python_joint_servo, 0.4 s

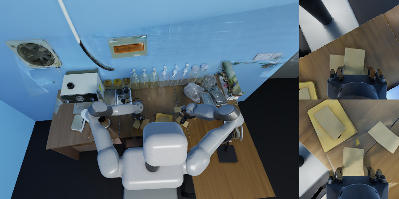R joints 49 42 -127 96 87 -32 -11, 436 -321 63, 6 7 -100, 75 -66 0, 61. L joints -30 -68 99 -85 34 -42 39, 446 101 61, -7 3 -100, 41 91 0, 61. Camera -109 28 1485, 49 -3 -87, -4 -100 1
right.servo_j([0.858, 0.730, -2.219, 1.668, 1.526, -0.565, -0.191])
right.gripper.move(0.061)
left.servo_j([-0.523, -1.184, 1.729, -1.490, 0.590, -0.737, 0.680])
left.gripper.move(0.061)

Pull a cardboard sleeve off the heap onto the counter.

right.servo_j([0.826, 1.032, -2.233, 1.606, 1.356, -0.407, -0.368])
right.gripper.move(0.051)
left.servo_j([-0.671, -1.250, 1.986, -1.528, 1.414, -0.791, -0.071])
left.gripper.move(0.050)
